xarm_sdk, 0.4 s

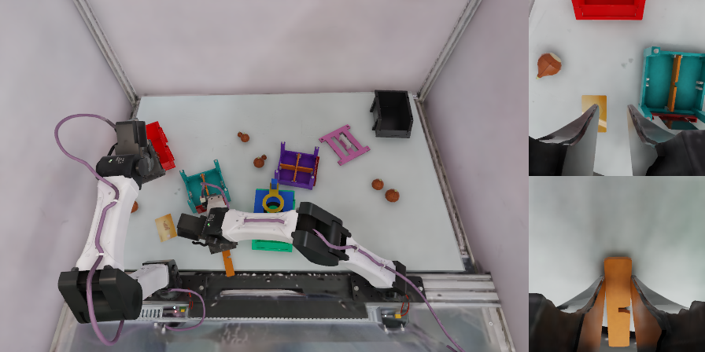R 130 164 18, 35 9 -93, 26 -96 0, 23. L 275 351 208, 57 25 -78, 42 -91 1, 25. Camera -174 13 968, 50 3 -87, 1 -100 -3
right.set_servo_cartesian([130.5, 164.3, 17.8, 179.7, -21.5, 15.4])
right.set_gripper_position(235)
left.set_servo_cartesian([275.4, 351.1, 208.0, 178.9, -38.8, 25.6])
left.set_gripper_position(252)

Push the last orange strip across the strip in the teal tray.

right.set_servo_cartesian([146.5, 163.6, 77.3, 184.2, -22.4, 11.4])
right.set_gripper_position(0)
left.set_servo_cartesian([275.4, 351.0, 208.0, 178.9, -38.8, 25.7])
left.set_gripper_position(262)
